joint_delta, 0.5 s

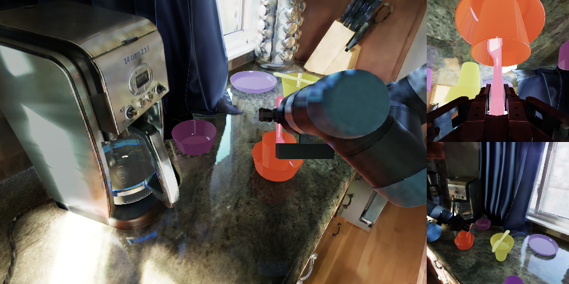R joints -167 -82 136 -179 -137 227, 465 60 136, 54 -63 -56, 76 66 0, 17. Camera 254 528 430, 53 -60 -59, -75 -66 -1

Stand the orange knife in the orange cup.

R501503501498499501533
